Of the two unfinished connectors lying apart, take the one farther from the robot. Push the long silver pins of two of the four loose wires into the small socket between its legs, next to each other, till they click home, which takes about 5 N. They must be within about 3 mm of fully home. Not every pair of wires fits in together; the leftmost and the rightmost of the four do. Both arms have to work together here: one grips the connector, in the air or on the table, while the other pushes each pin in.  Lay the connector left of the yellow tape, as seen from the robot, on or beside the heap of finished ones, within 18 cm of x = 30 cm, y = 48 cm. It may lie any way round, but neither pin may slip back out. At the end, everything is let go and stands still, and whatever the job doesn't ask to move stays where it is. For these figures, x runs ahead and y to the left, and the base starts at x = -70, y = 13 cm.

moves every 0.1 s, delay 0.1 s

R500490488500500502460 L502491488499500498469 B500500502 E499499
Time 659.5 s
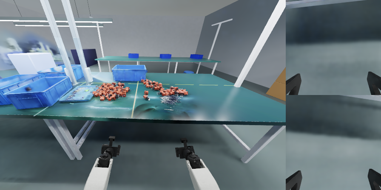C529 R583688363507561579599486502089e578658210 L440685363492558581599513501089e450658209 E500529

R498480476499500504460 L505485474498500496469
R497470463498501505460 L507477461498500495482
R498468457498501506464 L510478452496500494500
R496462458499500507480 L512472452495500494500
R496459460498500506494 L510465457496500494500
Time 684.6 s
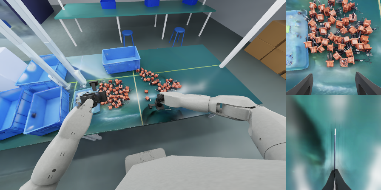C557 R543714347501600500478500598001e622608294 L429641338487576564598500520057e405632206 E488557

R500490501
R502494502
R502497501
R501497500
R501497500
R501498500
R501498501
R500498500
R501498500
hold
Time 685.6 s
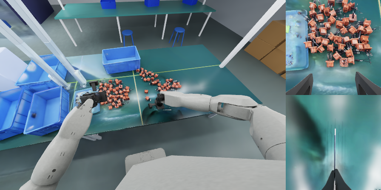C557 R543712347501600500478500598001e623607295 L429641338487576564598500520057e405632206 E488557

hold
hold
hold
R499497501503504505500
R499495501506508509500
R503496497507511511500
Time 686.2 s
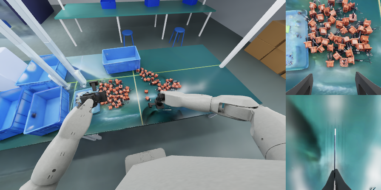C557 R540709350493600506484493598001e626608291 L429641338487576564598500520057e405632206 E488557

R507499493507512511500
R506501489506513511500
R504502488504513511500
R503501491503514512500
R502500493502515512500
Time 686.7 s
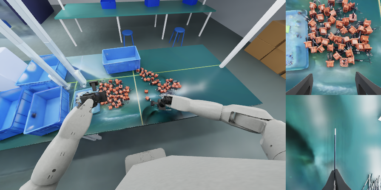C557 R542708349477595522511480597001e635613278 L429641338487576564598500520057e405632206 E488557

R501500493502514512500
R501501492502514511500
R500502491500515511500
R499502492498515511500
R499502493496515511500
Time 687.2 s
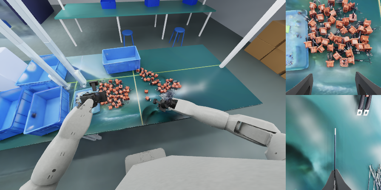C557 R543706349466588534541482589001e638619266 L429641338487576564598500520057e405632206 E488557

R499501494495516511500
R497500495495516511500
R496501494495515510500
R496502493495515510500
R496501494495516511500
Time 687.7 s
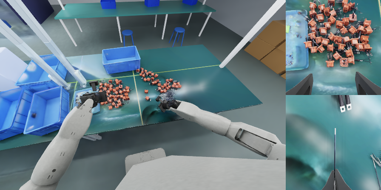C557 R543705350461584538567497574001e638625257 L429641338487576564598500520057e405632206 E488557

R496502494494516510500
R497503494492516509500
R496502494491515509500e492509488
R496502495491515508500e492508489
R498500498492516508500
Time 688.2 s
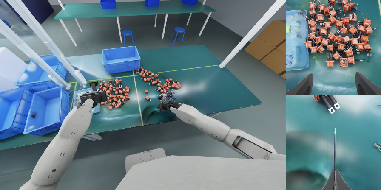C557 R542706348459582539584518551001e633631248 L429641338487576564598500520057e405632206 E488557

R499499500492517508500
R495502495491515508500
R494504493491515508500
R495504494491516509500
R497503496491516509500e488508488
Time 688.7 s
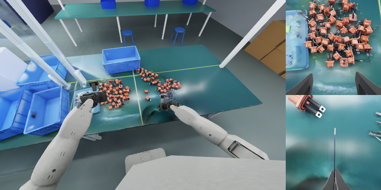C557 R542705349459582540591535521001e627637242 L429641338487576564598500520057e405632206 E488557

R497503496492516508500e489506490
R499502499492516508500
R500501501492516508500
R496503497491516508500
R496505496492517508500
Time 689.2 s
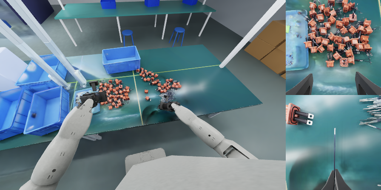C557 R542705349459582540587548490001e620642236 L429641338487576564598500520057e405632206 E488557

R495505495492517508500
R498505496492517507500
R498504497493517507500
R497504498493518507500
R497505497493518507500
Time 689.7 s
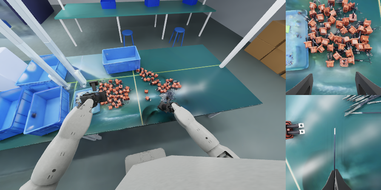C557 R542707349462582543572555459001e609647229 L429641338487576564598500520057e405632206 E488557

R496504497493518507500
R497504497493518506500
R497505498495519504500
R496505498496519503500
R496506496497519503500
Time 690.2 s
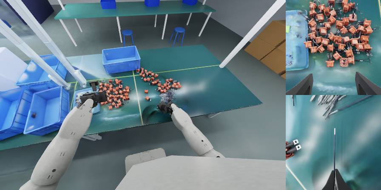C557 R542709349470583547550556433001e597651223 L429641338487576564598500520057e405632206 E488557

R497506497498519502500
R498506497498520501500
R497506497498520500500
R496505498498516500500e479501496
R497505497498513500500e485500498
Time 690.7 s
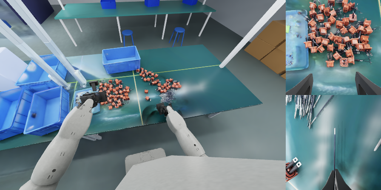C557 R542711349485584553526555421001e586653219 L429641338487576564598500520057e405632206 E488557

R501503499498508499500
R501501499499503500500
hold
hold
hold
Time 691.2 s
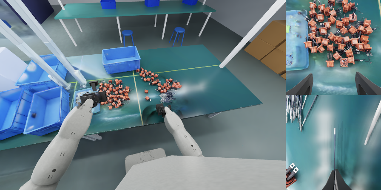C557 R542713348490585552519553418001e582653218 L429641338487576564598500520057e405632206 E488557

hold
hold
R500498500500500500517
R499497500500500500517
R501489500500496500510 Le479482503
R502481500500492500500 Le474477503
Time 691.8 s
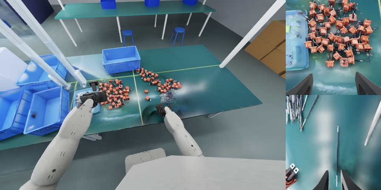C557 R542712348489585552520553417017e585653219 L431642338488576564598499520057e403631206 E488557

R506479501501486501500 L495496500
R510484501501482500500 L492492503
R513488500501481499500e545491511 L503500500e478478505
R514488500502481498500e546489513 L507504498e472472506
R515488501504480495500 L497498499
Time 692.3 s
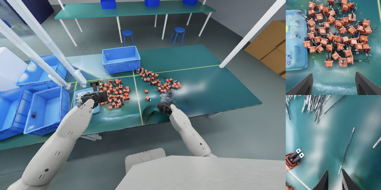C557 R545705347473584547542554427017e598650221 L434644337491578562598498517057e396625207 E488557

R516488503506481493500 L488490503501498502500
R515490501506482492500 L507503503e482478511
R514491499505482492500 L520513503498502499500e483479514
R514491499505482492500e540482514 L518510509499503501500
R516490501506482492500e540480515 L516504518
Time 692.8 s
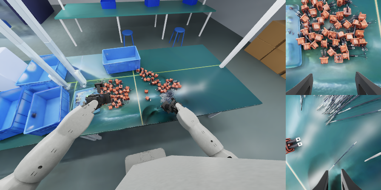C557 R550702347468584545566553447017e614645226 L435645339489577562599500517057e391619211 E488557

R518490503506482492500 L528510517501502499500
R517491502505484492500 L536517514499504498500e509502524
R512493501504489494500 L526513510499503499500e501495520
R508493499504488495500 L520508514500502500500
R508494498504486494500 L519506518501501500500
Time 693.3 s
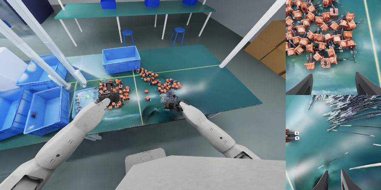C557 R557698349466583544583549472017e629638231 L448650346492577563599500512057e396622220 E488557

R508495498503489495500 L521509513
R512493502503489494500 L529514509499503498500e507499518
R512493501504486493500 L529516512499503499500e508498520
R510493501503488494500 L518509513
R512495500502489493500 L520506515501501500500
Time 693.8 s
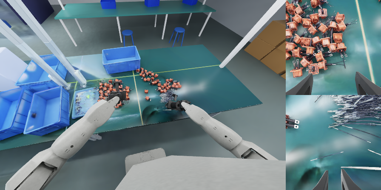C557 R561696348464584540591541496017e638631236 L460657354494577563600501508057e403625229 E488557

R512497499502487492500 L526512514501503500500
R509498499501489494500e519479516 L522513511
R512497501501489493500e521476519 L525513510499502498500
R515494503502487491500 L526514513500503499500e512499519
R514494504502489493500 L520511512e508496517
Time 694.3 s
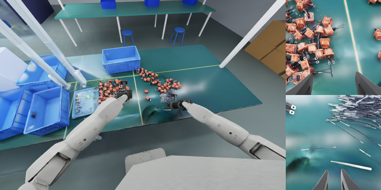C557 R565696346466588534594529517017e646622243 L471662360497576564600501504057e411629237 E488557

R513496502502489493500 L522509512500502500500
R513499499502487492500e517474519 L525513513500502500500
R511499498501489493500e516474519 L521511512
R516494505502490492500 L525512511499503499500
R519491510503488491500 L525515513499503500500
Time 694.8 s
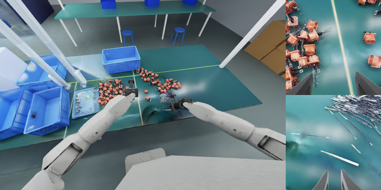C557 R570696345470590530591518536017e652613250 L484667366501577564600500499057e419630245 E488557

R512494504502490494500 L518512512
R512498499501489493500e511477516 L523510511500502499500
R514500497501487491500e511474517 L526513513500503499500
R513496502501488493500 L519512511500502500500
R515490511502490493500 L522511512501503500500
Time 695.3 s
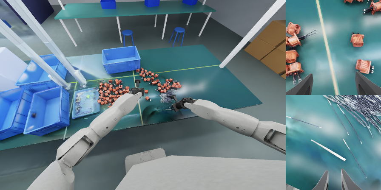C557 R574697343474594524583508556017e656606256 L496674372503577563600500495057e429631252 E488557

R513494509500488492500 L524513514501503500500
R508501499498490493500e502485516 L517512512
R507503499497491493500e500486519 L519513513498502500500
R508501502495488492500 L520519515497503500500
R509495510498491493500 L514516514497501501500e520495515
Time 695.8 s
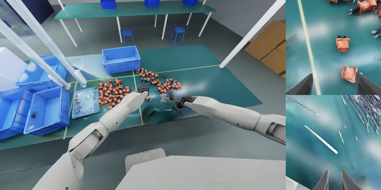C557 R578699342481597516572503570017e657600262 L506680378506578562600499491057e437631258 E488557

R507495512499492493500 L510516513495501501500e521494516
R505501502496491493500 L508521511493501501500
R504504498495491494500e496487520 L503521513493500502500
R502500502498495496500e498486517 L499511510496500501500
R503498506499494496500e497486518 L498508507496500500500
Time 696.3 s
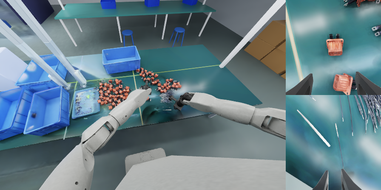C557 R581701341491599507560500580017e654597270 L513689384506584553599500489057e449628266 E488557

R503496510499493496500 L497511505495499501500
R504497510499494495500 L493513506495499502500e502486515
R502500505498495496500 L496508506497500501500e499485515
R500500502498496498500 L493502508499499500500
R501501503499497498500 L491501509499498501500
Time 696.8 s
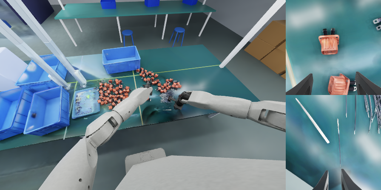C557 R582702344496600503551500586017e652593277 L514695385506588546599500487057e453625271 E488557

R502504501499497498500 L492505506498499501500
R502506501498497497500 L494506504498499500500
R500506500498497498500e493493514 L494504504498499500500e496487511
R498501503e496493510 L493503503e493488509
R498494507 L490498507
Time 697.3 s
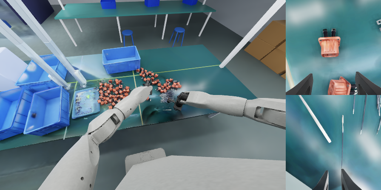C557 R583706342500600498547502588017e650592280 L515698385506591542599500487057e456623274 E488557

R500494507 L489496507
R501499501 L489498505
L490500503
L491500503
R502499500 L491499503
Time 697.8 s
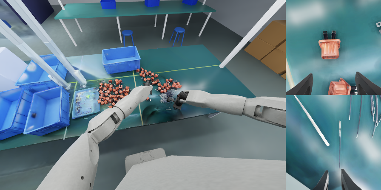C557 R582704344499600500548501588017e650592282 L514696387505590543599500488057e455622275 E488557

L493500501
L495500500
hold
hold
hold
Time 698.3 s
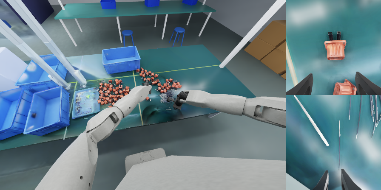C557 R582704344499600500548500588017e650592281 L512697388505590543599500489057e454621275 E488557

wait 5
R504504501 L502505503
R508508501500499499500 L503509506
R510510500 L503509507
R505506498 L506503505
R500504500 L506501505
R499505499 L504503504e504492507
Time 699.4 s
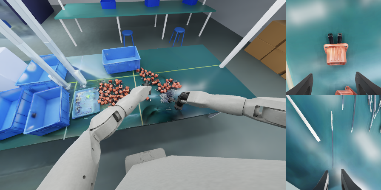C557 R587707345501600501547499588017e650592281 L513701390505590543599500489057e458620277 E488557

R499507499 L502505504500501500500e504492507
R500508497 L502503506
R501508498 L501502507
R499506498 L503501504
R498502498 L504499502
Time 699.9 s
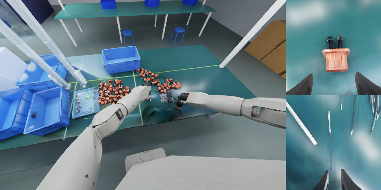C557 R587711345501600501547499588017e649593282 L513704391505590543599499489057e460618279 E488557

R498500498 L504499500
R498500498 L502499500
R498499498 L501498501
R498499499
R499500499
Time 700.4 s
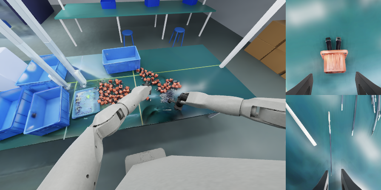C557 R587711345500600501547499588017e649594282 L513704392505590543599499489057e461618279 E488557

L502498500
hold
hold
hold
R499500499 L500502501
R499501499500499500500 L500504503
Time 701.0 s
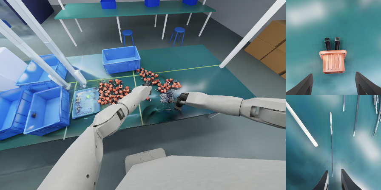C557 R587711345500600500547499588017e648594282 L514705392506590543599499488057e462618279 E488557

R498501499 L500504503
R499501500 L502503503
R498501500 L502504504
R499501500500499500500 L501504503
R499502500 L502503503
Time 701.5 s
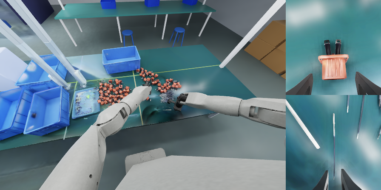C557 R586713345500600500546500589017e648594282 L514708393506590543599499488057e466617280 E488557

R500502501 L502504503
R499501501 L500504503
R499501501 L501501502
R500502500
R500503501 L500498501
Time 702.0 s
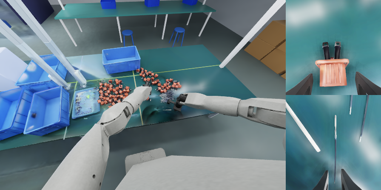C557 R586714345500600500545500589017e647595282 L514710394506590543599499488057e470616281 E488557

R500504500
R500504500
R500500500 L500500500
R500500500500500500500
hold
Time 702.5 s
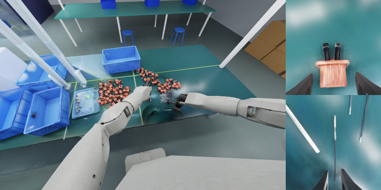C557 R586714345500600499546501589018e647595282 L514710394505590543599499488057e470616281 E488557

L502499500
R500502500
R500503500
R500503500
R500503500
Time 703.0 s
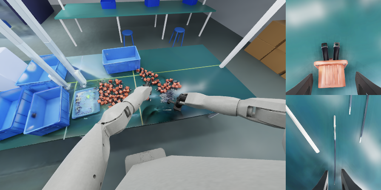C557 R586715345500600498546502589018e647595283 L515710394506590543599499488057e471616281 E488557

R500503500
R500503500
R500503500
R500503500
R500503500
R500503500
R500503500
R500503500
R500503500
R500503500
R500503500
R500503500
R500503500
R500503500
R500503500501499500487 L500499499500500500460
R500503500501499500487 L500498500500500500460
R501503503 L499499500500500500460
R503503505504499498500 L498499500500500500469
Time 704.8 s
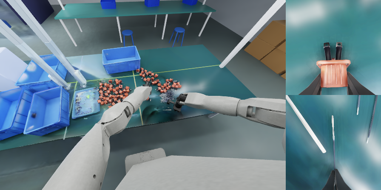C557 R585715343498600496547505588001e647595283 L514710394506590543599499488032e471616281 E488557

R503503505504499498500 L499499500500500500469
R503503505503499498500 L499499500500500500469
R503499505503499499500
R503495505503499499500
R503496505507499506500
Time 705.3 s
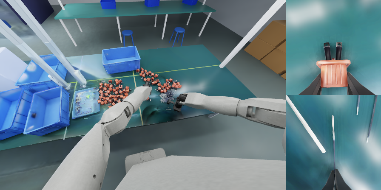C557 R585714343499600497546503589001e647595282 L514710394506590543599499488032e471616281 E488557

R502496504510500514500
R507499498509501517500
R511502494508501516500
R508504495504501509500
R507507495
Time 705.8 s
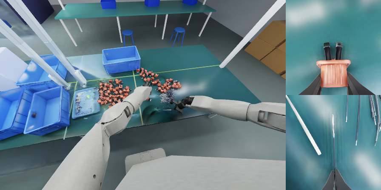C557 R585714345473595513545500589001e653593276 L514710394506590543599499488032e471616281 E488557

R502506498
R501503499496500492500
R502501499493500484500
R501500499491500480500
R500500499491500481500
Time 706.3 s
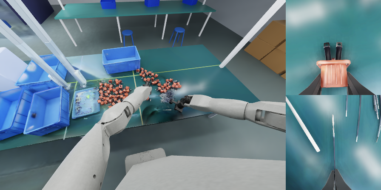C557 R586714345490599505546500589001e651594278 L514710394506590543599499488032e471616281 E488557

R500500500494499489500
R499500501498499497500
hold
hold
R502500499
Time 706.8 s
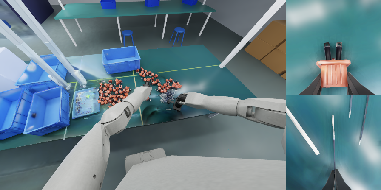C557 R585714345500600499545501589001e647595282 L514710394506590543599499488032e469616281 E488557

R502500499
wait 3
R501494499501500501496 L500488500
R501488499502500503500 L500477500
R500480499502500505500 L498466493501504500490
R499474499503500506499 L495460486503507501490
R492472501504497508499 L491473475505512503490
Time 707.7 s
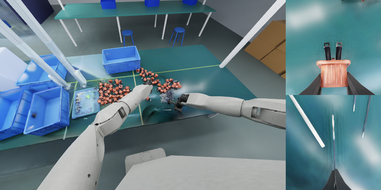C557 R586710343495600501545501589001e650593280 L516698393507589545598501482032e458616279 E488557

R486473498504495509499 L487489469506515504490
R481479495503493508499 L486501463506517505490
R478484493503491508499 L488504461506516505490
R475487494503491508499 L489500466507516504490
R475487493503491508499 L492497468507516504490
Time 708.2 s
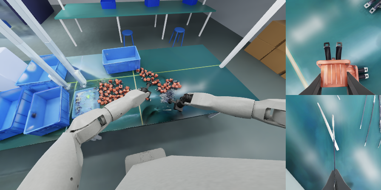C557 R578703341481598505535502594001e655588277 L512695378513584552590511459032e436617273 E488557

R476488492503491508499 L492495469507516504490
R478487492503491507499 L491493471507516504490
R478487492502490507499 L489492472508515504490
R476487492501490507499 L489492473508515504490
R476488493499490503499e495505502 L491494471507516504490
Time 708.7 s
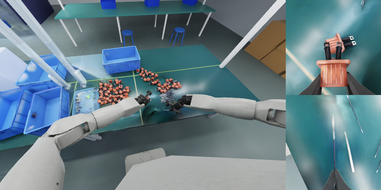C557 R566699335466594504517502599001e655588277 L509694360524578558571526435032e417613265 E488557

R476489494497489501499e491507506 L492494471507516504490e474498478
R476493492495490499499 L492492472508516504490e475502473
R477494491493491497499 L491497467507515504490
R479492497494491497499 L492505460504516504490
R479490501495491497499 L492500465506516504490e478498475
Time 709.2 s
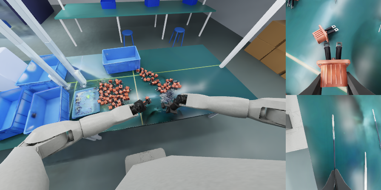C557 R556697329469594487499513599001e650591282 L506695343536573558546539421032e404610256 E488557

R480490501495491497499 L491491474508515504490e479500472
R480491498494491497499e482508514 L491492473508514503490
R480493497494491497499e481510512 L492502461505516504490
R480495494494491497499 L492499464506516504490e481496474
R480496491493491497499 L492493474507515504490e484500471
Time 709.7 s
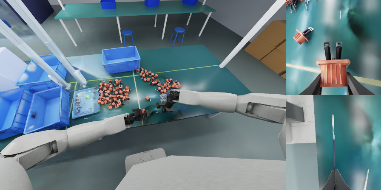C557 R549695327477594474485523596001e642594288 L503693328547569555521552417032e395608247 E488557

R478493496494491497499 L492493476508513503490
R474492500497493498499 L495503473503510503490
R472493501499495499499e480512508 L497502482501506502490e495505481
R476496498499497499499e483514503 L499497492501504501490e499510479
R482501494 L501495497
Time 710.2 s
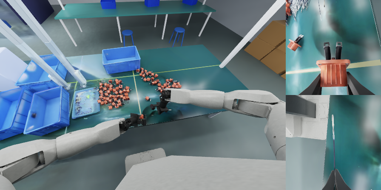C557 R539693325485592464474531591001e633597295 L500691320553567552502560420032e389607238 E488557

R488503492 L501504491
R490500496 L501505493
R490498500 Le503508489
R492497501 L501498501e503509487
R491496501 L501501497
